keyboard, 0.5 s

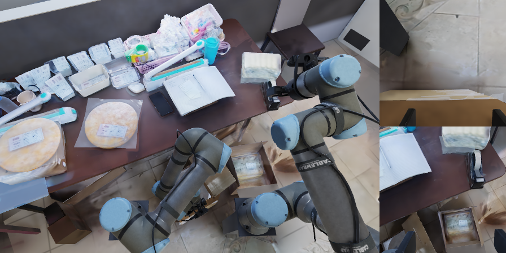R 341 658 485, -1 89 46, 100 0 2, 87. L 40 1468 180, 7 96 -26, -87 -6 -48, 87. Camera 1074, 0 88 47, 100 0 0

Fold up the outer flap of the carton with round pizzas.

L> a13 f6 w20 i1 j1
